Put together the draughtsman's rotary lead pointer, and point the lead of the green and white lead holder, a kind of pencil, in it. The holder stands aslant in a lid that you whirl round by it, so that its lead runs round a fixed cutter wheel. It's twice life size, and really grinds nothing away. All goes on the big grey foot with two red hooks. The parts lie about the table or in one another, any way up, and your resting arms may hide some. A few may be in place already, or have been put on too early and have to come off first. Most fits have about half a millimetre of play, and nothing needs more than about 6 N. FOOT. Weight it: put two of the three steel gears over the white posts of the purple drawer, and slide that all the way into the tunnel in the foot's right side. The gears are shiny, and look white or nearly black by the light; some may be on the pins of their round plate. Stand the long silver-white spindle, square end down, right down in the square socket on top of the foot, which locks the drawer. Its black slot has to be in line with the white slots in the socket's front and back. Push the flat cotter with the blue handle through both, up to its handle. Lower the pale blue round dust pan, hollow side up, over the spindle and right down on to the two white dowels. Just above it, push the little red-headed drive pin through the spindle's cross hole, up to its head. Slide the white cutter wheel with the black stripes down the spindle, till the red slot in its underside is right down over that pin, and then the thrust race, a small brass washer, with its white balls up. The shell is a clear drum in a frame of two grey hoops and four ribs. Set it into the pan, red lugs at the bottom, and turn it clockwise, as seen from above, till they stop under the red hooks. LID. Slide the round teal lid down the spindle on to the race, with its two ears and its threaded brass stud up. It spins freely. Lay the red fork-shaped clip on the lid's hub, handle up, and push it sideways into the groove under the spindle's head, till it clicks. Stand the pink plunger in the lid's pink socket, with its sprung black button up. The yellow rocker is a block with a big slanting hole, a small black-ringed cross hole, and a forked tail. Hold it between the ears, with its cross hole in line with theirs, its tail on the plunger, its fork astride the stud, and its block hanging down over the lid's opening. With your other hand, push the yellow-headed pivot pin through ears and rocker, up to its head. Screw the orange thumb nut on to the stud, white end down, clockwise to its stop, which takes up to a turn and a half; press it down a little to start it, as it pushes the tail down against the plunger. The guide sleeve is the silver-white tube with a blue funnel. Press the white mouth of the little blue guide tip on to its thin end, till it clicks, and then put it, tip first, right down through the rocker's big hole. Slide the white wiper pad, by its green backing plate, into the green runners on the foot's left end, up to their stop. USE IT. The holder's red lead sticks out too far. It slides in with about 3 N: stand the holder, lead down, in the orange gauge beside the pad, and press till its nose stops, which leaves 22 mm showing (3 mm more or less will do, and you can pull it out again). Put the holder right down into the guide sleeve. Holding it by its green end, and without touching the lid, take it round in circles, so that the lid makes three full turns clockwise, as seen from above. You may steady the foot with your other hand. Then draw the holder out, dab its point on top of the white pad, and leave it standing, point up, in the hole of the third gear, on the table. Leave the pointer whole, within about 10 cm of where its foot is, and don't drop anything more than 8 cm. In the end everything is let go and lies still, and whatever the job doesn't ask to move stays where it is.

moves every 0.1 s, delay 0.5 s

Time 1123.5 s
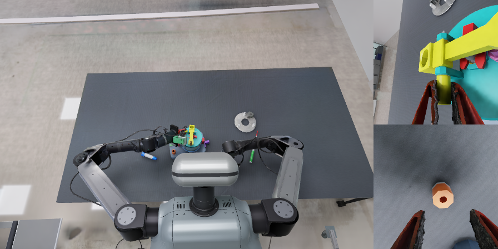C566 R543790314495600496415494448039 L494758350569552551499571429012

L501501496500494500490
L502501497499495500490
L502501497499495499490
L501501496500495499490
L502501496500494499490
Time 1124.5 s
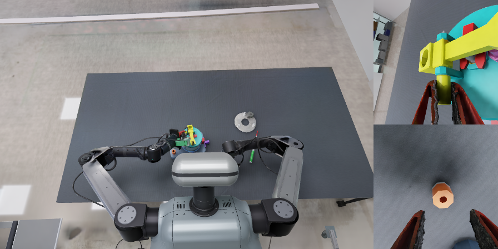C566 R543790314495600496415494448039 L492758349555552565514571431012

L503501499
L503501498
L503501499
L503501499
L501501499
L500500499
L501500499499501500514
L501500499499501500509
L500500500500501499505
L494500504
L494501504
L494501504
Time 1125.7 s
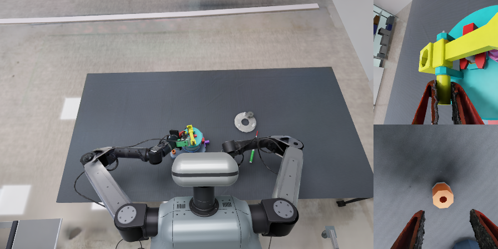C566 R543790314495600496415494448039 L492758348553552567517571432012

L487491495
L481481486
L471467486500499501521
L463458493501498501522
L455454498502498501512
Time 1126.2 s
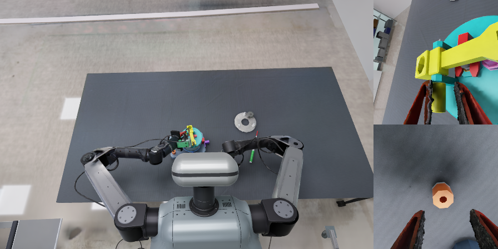C566 R543790314495600496415494448039 L494757347555551565516570431021

L452458498
L449458500501497501500
L449458500501496501500
L451458500502496500500
L453460499502497500500
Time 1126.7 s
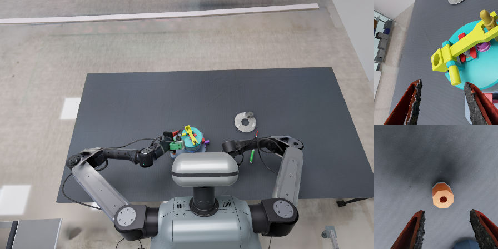C566 R543790314495600496415494448039 L485744340557552564516569429041

L469476502501497500500
L483491506501496499500
L495500503
L497500503
L497499503
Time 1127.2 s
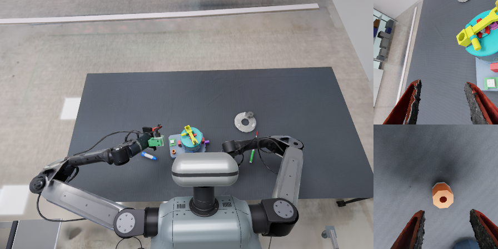C566 R543790314495600496415494448039 L466726337557553563515569429041

L497499503
L498499502
L498499502
hold
hold
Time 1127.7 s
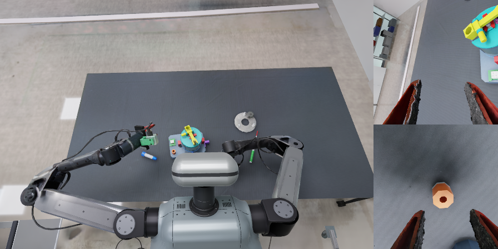C566 R543790314495600496415494448039 L459720337556552565517570430041

hold
L499502501499500501500
L496506504498499502500
L491511509497498504500
L486518513495498506500
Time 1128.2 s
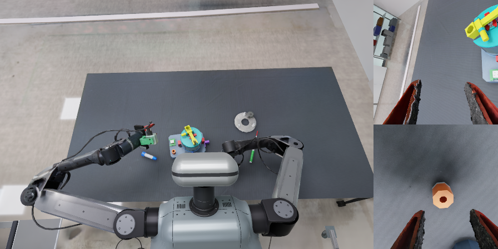C566 R543790314495600496415494448039 L459719337555552565517570430041

L483525516493498507500
L480530517491498508500
L478535517489499509500
L475539517487500509500
L474543514486500509500
L473546511484501509500
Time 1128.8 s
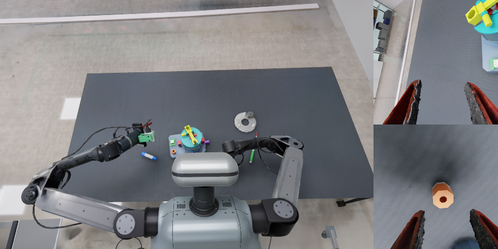C566 R543790314495600496415494448039 L455723341551557565515568428041

L474548506482503508500
L475548502482505507500
L477547497481506505500
L479546492480506502500
L483543489480507500500
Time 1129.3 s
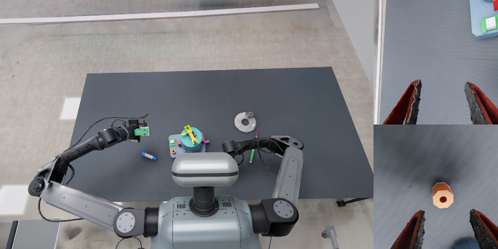C566 R543790314495600496415494448039 L440744349539578549505552415041

L486541486481508498500
L491536485482509494500
L493532484483508492500
L496528484485507490500
L499524484487507488500
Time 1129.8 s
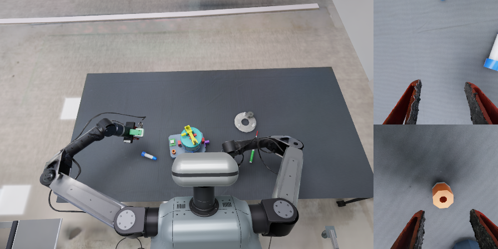C566 R543790314495600496415494448039 L427767347536592517491521403041

L501521485489506487500
L503517488491505486500
L504514490493504485500
L505511492495502485500
L505509494496501486500
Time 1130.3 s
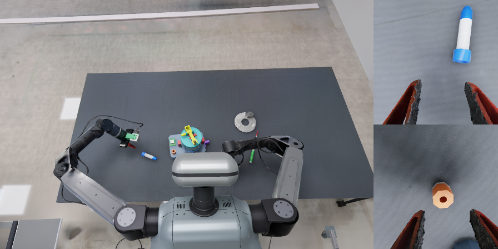C566 R543790314495600496415494448039 L422784338548586484476496403041

L504507496498501487500
L504506497499500489500
L504505498500500491500
L503504498500500492500
L504503499500500494500
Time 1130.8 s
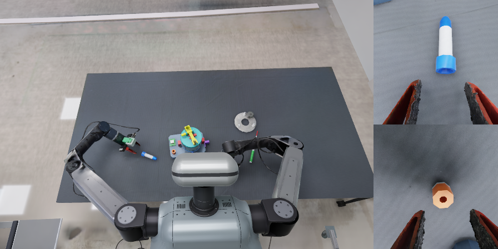C566 R543790314495600496415494448039 L423791332567568471467493406041

L503502499500500497500
L503500500
hold
hold
hold
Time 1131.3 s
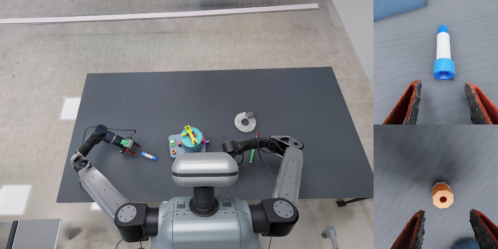C566 R543790314495600496415494448039 L423793331578556472466500406041

hold
hold
hold
hold
R500506500500498500500
R500512500500496500500
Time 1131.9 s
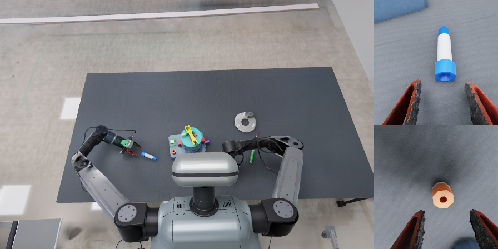C566 R543790314495600496415494448039 L424793331579555472466501406041

R499516499500496500500
R499516499500496500500
R499512498
R498512498
R497513499
R497513498
R498508498
R498504499
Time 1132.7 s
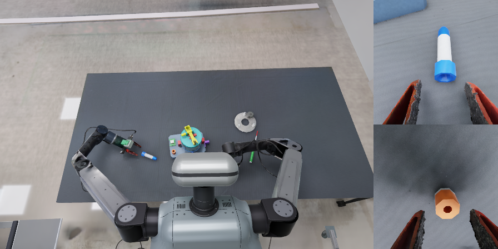C566 R544795315496600497418495442039 L424793331579555472466501406041

R498501500
R498501501500499500461
R498500501500499500461
R498500500500500500475
R499500500500500500476
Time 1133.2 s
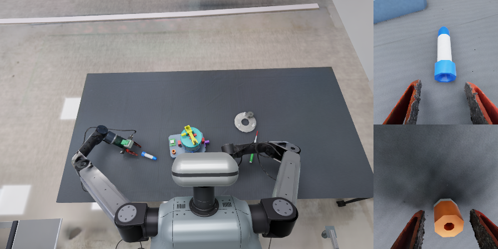C566 R543799314496600497419495442039 L424793331579555472466501406041

R499500500500500500476
hold
R500493500
R500485500
R500475502
